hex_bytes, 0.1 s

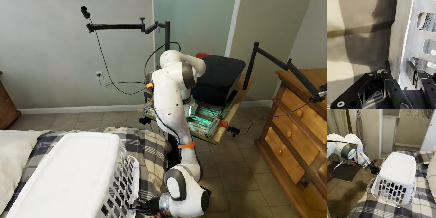R -125 841 423, -78 59 22, -60 -80 0, 28. Camera 900, 0 59 81, 100 0 0

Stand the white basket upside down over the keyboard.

8027F97FF80080080059B
